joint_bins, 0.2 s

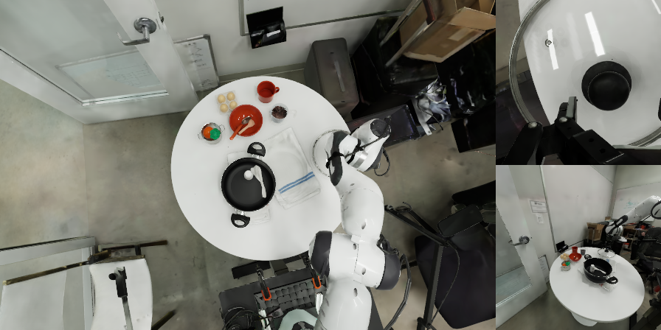R joints -26 66 -13 -67 15 132 -19, 618 -417 95, -1 1 -100, 39 92 1, 75. Camera 470 65 1287, 17 -4 -99, -27 -96 -1

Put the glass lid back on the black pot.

127 134 128 133 128 129 128 216
